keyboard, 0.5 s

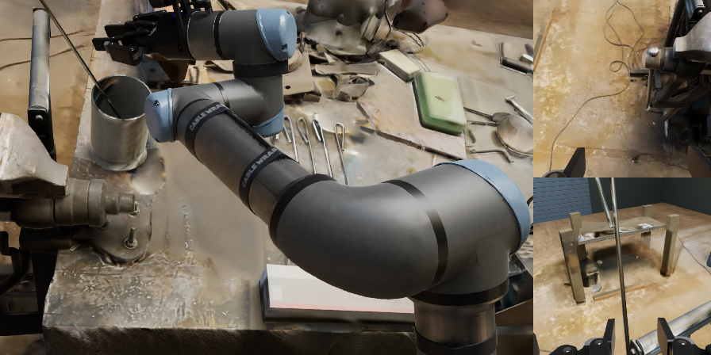R -137 599 808, -87 41 27, 29 0 96, 40. L -437 499 292, -12 87 47, 98 2 21, 88. Camera 881, 17 73 67, 97 -23 0

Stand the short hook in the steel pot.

R> d7 r9 s2 x1
